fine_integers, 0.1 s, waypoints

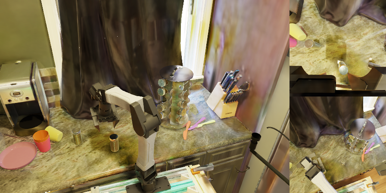R 287 130 155, 39 5 -92, 9 -100 -1, 74. Camera -654 214 955, 80 -24 -55, -29 -96 0
28715,13005,15528,-30452,-1280,-6297,7387

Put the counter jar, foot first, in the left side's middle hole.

32017,18236,14204,-30172,-4365,-5518,7343
